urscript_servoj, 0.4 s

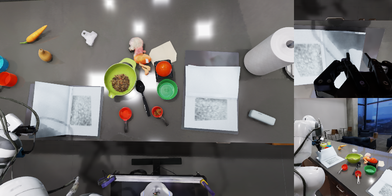R joints 46 33 13 -85 -8 128 63, 415 625 146, 7 15 -99, 4 99 15, 41. Camera 448 -16 867, 13 6 -99, -4 -100 -6
servoj([0.8010, 0.5756, 0.2253, -1.4834, -0.1376, 2.2284, 1.0959])
rq_move(136)

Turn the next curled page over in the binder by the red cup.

servoj([0.8415, 0.5790, 0.2149, -1.3400, -0.1644, 2.0883, 1.1455])
rq_move(17)
